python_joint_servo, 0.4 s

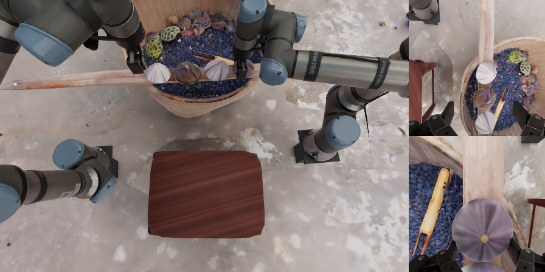R joints -21 -85 -106 -79 90 159, 282 -146 439, 0 1 -100, -100 0 0, 74. L joints -140 -77 -76 -108 100 221, 191 171 705, 24 0 -97, 97 0 24, 87. Camera -242 24 1282, 29 -2 -96, -8 -100 -1
right.servo_j([-0.358, -1.486, -1.850, -1.371, 1.570, 2.776])
right.gripper.move(0.074)
left.servo_j([-2.435, -1.337, -1.330, -1.890, 1.754, 3.857])
left.gripper.move(0.087)

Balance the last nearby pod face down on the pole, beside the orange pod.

right.servo_j([-0.362, -1.487, -1.859, -1.363, 1.570, 2.772])
right.gripper.move(0.039)
left.gripper.move(0.088)
